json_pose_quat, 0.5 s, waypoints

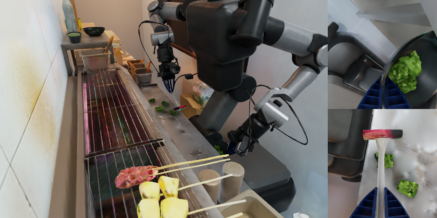R 154 -156 123, -4 34 -94, 99 16 2, 9. L 15 236 -57, 34 -30 -89, 67 -59 45, 3. Camera 552 832 583, -30 -83 -48, -94 34 -1
{"right": {"position": [0.154, -0.156, 0.123], "rotation": [0.128, -0.637, -0.751, -0.119], "gripper": 0.009}, "left": {"position": [0.015, 0.236, -0.057], "rotation": [0.213, 0.887, 0.398, 0.095], "gripper": 0.003}}

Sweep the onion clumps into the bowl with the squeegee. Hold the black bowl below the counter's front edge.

{"right": {"position": [0.137, -0.255, 0.117], "rotation": [0.109, -0.727, -0.667, -0.120], "gripper": 0.000}, "left": {"rotation": [0.214, 0.887, 0.398, 0.095], "gripper": 0.000}}
